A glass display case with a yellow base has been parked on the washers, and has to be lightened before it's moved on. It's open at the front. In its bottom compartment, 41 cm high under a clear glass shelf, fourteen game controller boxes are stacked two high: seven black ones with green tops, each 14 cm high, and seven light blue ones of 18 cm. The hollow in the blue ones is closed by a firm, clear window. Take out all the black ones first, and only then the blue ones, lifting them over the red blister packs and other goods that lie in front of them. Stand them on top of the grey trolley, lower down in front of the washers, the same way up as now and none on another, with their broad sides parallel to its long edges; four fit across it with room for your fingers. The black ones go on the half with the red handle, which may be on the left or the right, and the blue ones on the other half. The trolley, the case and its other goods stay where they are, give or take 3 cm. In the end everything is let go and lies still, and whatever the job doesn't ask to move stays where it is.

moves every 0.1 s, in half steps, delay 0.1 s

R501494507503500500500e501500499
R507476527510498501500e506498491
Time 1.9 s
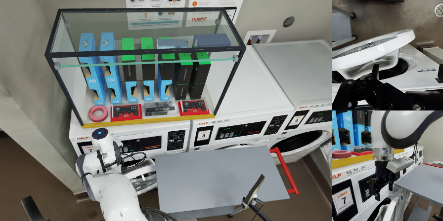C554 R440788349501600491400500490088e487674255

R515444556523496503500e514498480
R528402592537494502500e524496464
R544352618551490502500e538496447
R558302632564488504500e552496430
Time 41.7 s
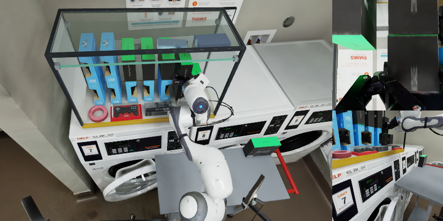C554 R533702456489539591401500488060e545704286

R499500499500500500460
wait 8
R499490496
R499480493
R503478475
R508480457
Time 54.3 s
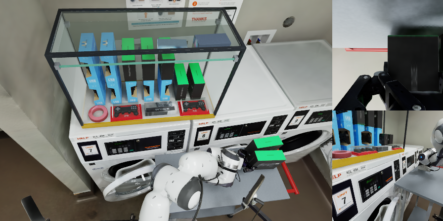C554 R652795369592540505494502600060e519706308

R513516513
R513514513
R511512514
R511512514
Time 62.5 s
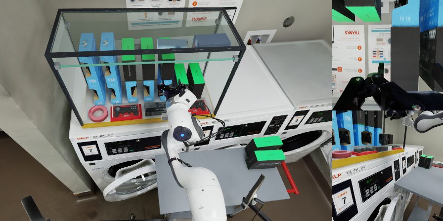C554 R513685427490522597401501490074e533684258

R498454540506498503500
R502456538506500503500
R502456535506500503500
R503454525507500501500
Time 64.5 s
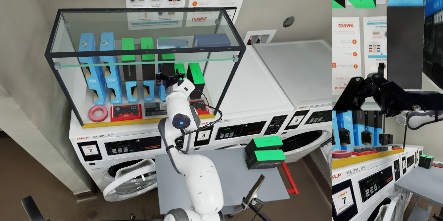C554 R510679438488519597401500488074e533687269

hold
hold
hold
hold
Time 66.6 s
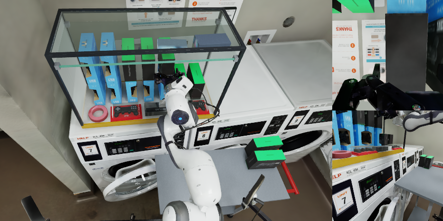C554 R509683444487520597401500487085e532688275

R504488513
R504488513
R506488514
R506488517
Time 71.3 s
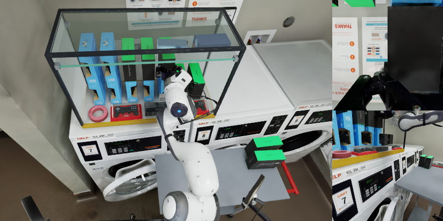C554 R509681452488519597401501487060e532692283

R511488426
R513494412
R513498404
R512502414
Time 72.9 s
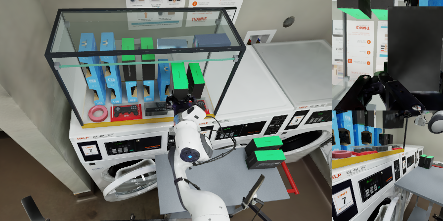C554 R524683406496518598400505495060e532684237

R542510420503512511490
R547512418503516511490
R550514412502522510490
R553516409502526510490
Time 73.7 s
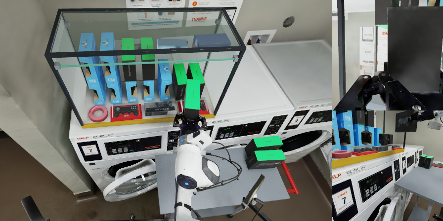C554 R537690384516520597401504516060e511682218

R547514423499538510490
R550514415499542510490
R542506418502538510490
R543508410503542508490
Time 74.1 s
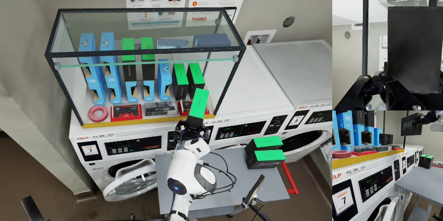C554 R543695377531524592405504531060e500682214

R546512405503546508490
R539506420506538508490
R542510420507542507490
R547516420507546507490
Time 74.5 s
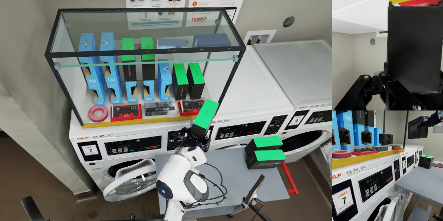C554 R548699367548528583413505549060e492685207

R540510436507538507490
R543514436509540506490
R550520434511544506490
R543512444513536504490
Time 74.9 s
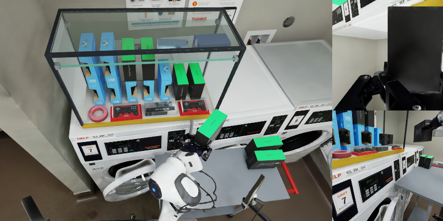C554 R554706360563530572424505565060e485687205

R549518447513538501490
R555522450514542500490
R549516456514538500490
R552522464514538497490e486492517
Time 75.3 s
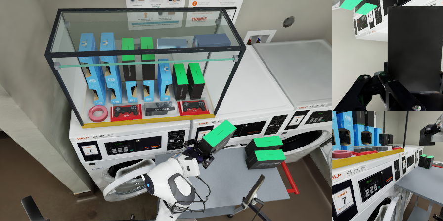C554 R561713353576529558438505579060e480687206

R559530471514538497490e495482534
R561530478514536497490
R566538487514536497490
R572542492513536496490
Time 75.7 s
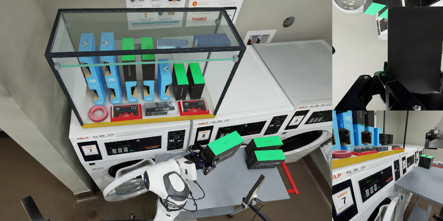C554 R568720348586526543454504589060e477686210

R576544496511538494490
R581548501513536493490
R584544506513532493490
R588540510513530493490
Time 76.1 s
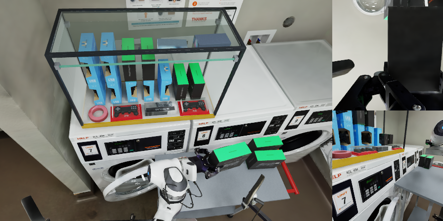C554 R577731344593524527471505596060e478681220

R574524513513524493490
R575522515511522491490
R578522515511520491490
R586526512511520491490
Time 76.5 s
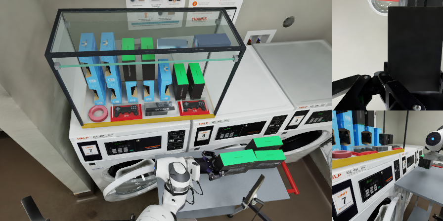C554 R586740343597521515483505598060e483676233

R575518512511518491490
R579522513511516491490
R584524515511514491490
R591526513511514491490
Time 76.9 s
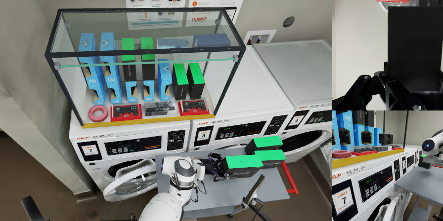C554 R595747342598519507492505600060e489674244

R599530510510512493490
R605532510510512493490
R598528512510510493490
R599528513510508493490
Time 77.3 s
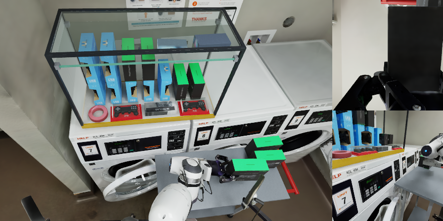C554 R606755342598518502497504600060e496674254

R599528516510506493490
R598526515508506494490
R601528517510504496490
R603530520510502496490
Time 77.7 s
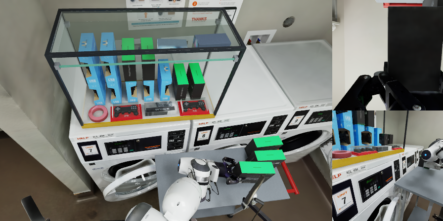C554 R618762342598517499500505600060e504676263

R591524522510500496490
R594526522508498497490
R595528526510498498490
R578518523510498498490
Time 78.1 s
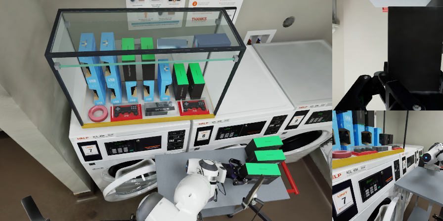C554 R628769343598518499501504600060e512679271

R578516523508498497490e534526548
R575514523508496497490e532528548
R572512526508496497490
R567508529508496494490
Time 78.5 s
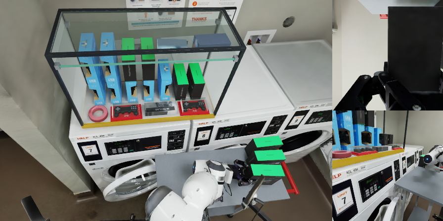C554 R637775344598521500500504600060e518683276

R564508529508496494490
R561508529508496494490
R550500524508498494490
R548496519508498494490
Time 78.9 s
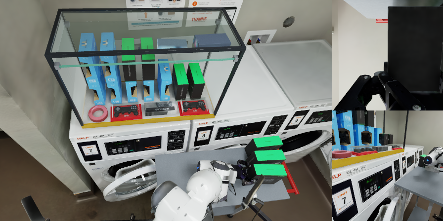C554 R643780347598521501498504600060e522686281

R547494518508498494490
R545492517508498494490
R543490514508498494490
R541490512508498494490
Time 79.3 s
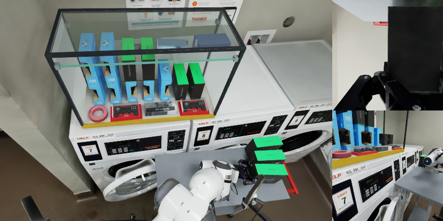C554 R647782348598521501498504600060e524688284

R540488514508498494490
R538488512508498494490
R540488514508498494490
R535486512508498494490
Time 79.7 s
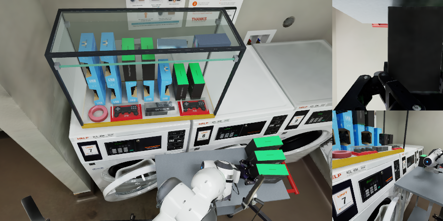C554 R649784349598522502498504600060e526690285

R531484511508500494490
R527480510507500493490
R523478508507500493490
R521476507507500493490
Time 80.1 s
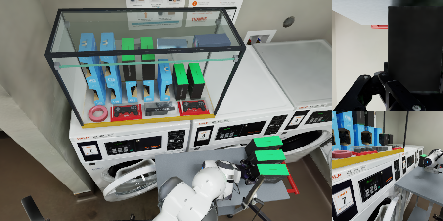C554 R651785349598522502498503600060e527691286

R521476507507500493490
R518478507506498494490
R511486506
R503494506
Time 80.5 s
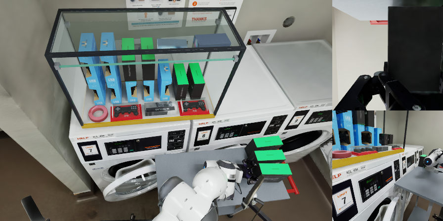C554 R653782350598519502498501600060e527691286

R499500504
R497502503
hold
hold
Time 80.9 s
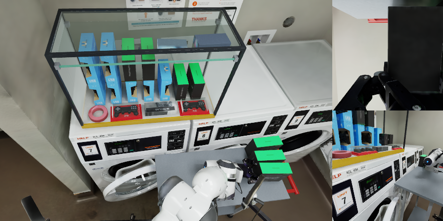C554 R653782350598519503497500600060e527691287

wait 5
R500508500
R501516499
R501518499
R501522499
R503522500
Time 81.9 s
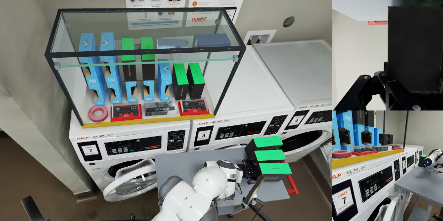C554 R653784350598519503497501600060e528692287

R504520499
R504514499
R506514500
R506514500
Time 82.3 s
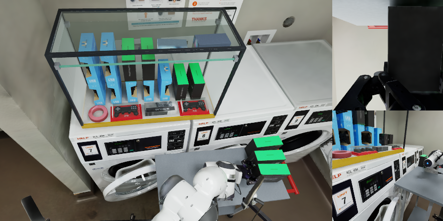C554 R653787350598520503496501600060e528693288

R504512499
R504512499
R503510497
R503510497
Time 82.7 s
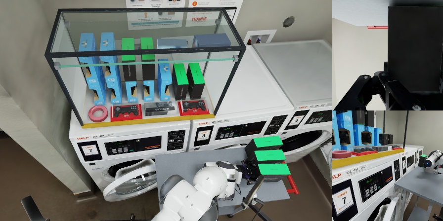C554 R654787351598519504496500600060e529693289

R501510496
R501510496
R501510496
R500510497
R500508497
R499506499
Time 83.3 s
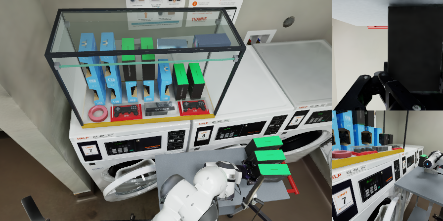C554 R654787350598518503497500600060e529694289

R499506499
R499506499
R499504499
R499504499
R499504499
R499504499
R499504499
R499504499
R499504499
R499504499
R499504499500502503515
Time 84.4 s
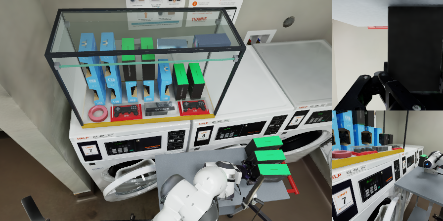C554 R654788350598518503497500600060e529694289

R499504499499502501515
R500504497499502501515
R500502497499502501511
R500494500
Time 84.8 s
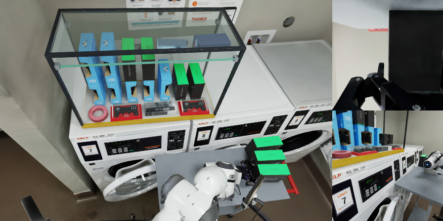C554 R654789350598519503497501600074e529694289

R500486503
R501484504
R500486503
R499490501
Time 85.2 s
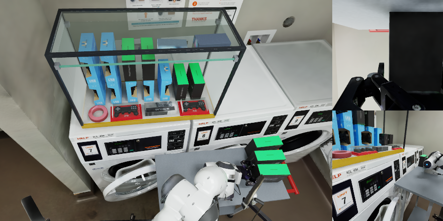C554 R654789350598519502498501600074e530695290

R497494500
R496496499
R493496499
R491494497
R489494494
R487494493
R483494492
R479494490
R474492489
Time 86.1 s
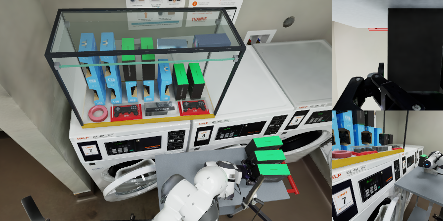C554 R654789350598519502498501600074e529694290

R473492488
R470490488
R467490488
R463490486
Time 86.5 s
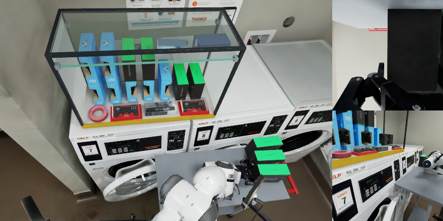C554 R652788350598520503497501600074e528693289

R462488488
R460488486
R459488488e484478476
R455486486e481476473
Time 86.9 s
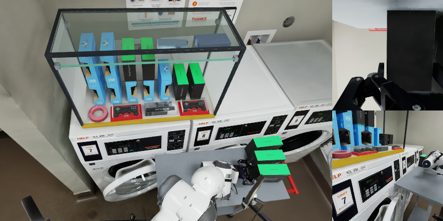C554 R648788351598520503497501600074e527692288

R450486485
R440474484500500500500
R432464487500500503500
R421438495501498507500
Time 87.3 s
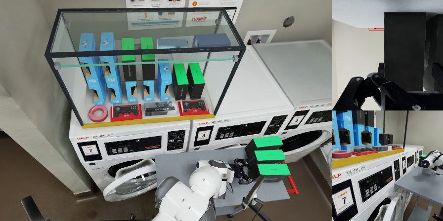C554 R642787351598520503497501600074e524689285

R414418502500498511500
R407398509499494516500
R405388511499490518500
R397382511499484521500
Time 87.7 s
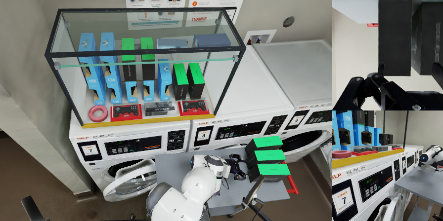C554 R632776355596527504496501600074e517683278

R390380507499480521500
R383384505497472520500
R377386503497466517500
R377390503497458514500
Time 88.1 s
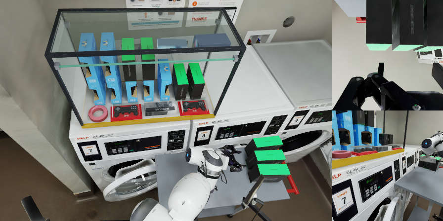C554 R617757360591538515484501599074e506676263

R381392501497454511500
R390398501497450509500e445498373
R400404502496448507500e461504383
R410414507497448506500
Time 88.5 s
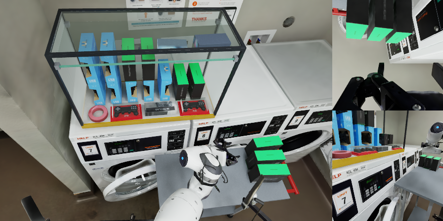C554 R600739364582543537459500591074e496674247

R414422514497448506500
R421434521499450501500
R425444525500452500500
R430456532501452499500
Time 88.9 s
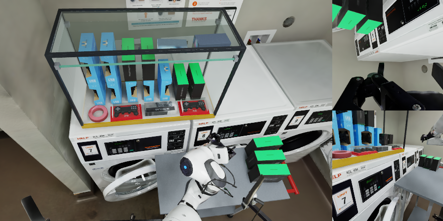C554 R586723369566544560433500574074e494675235

R431462539501450499500
R435470546503452497500
R437476550503452497500
R441484554504456499500
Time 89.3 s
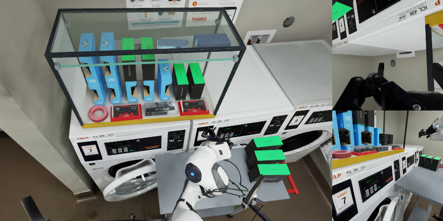C554 R578716376551542575418500557074e498676231

R445486559503458500500
R451488564503462500500
R454488570503464500500
R457488575503466500500
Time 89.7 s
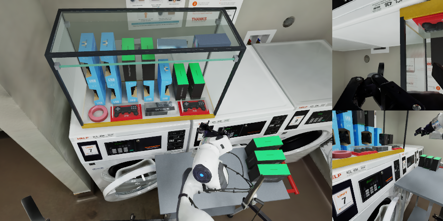C554 R571712385535539585407501537074e511678230

R460490581503466500500
R464492588503468500500
R466494592501468501500
R472498571500476503500
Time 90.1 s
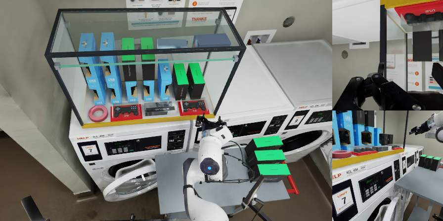C554 R566710397521536591402501522074e525681234

R474500572497478503500
R475500577497478503500
R478500577497478503500
R477502586496478504500
